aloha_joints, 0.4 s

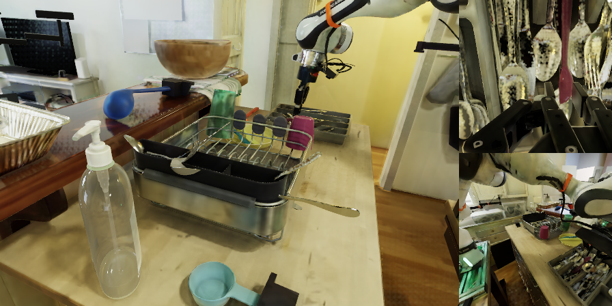R joints -36 46 -6 -75 16 121 -48, 595 -450 71, 11 12 -99, 1 99 12, 22. Camera 408 601 389, 36 -82 -44, -91 -42 3
[-0.624, 0.796, -0.101, -1.311, 0.280, 2.108, -0.829, 0.27]

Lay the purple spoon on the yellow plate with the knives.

[-0.654, 0.842, -0.070, -1.225, 0.320, 2.050, -0.850, 0.26]
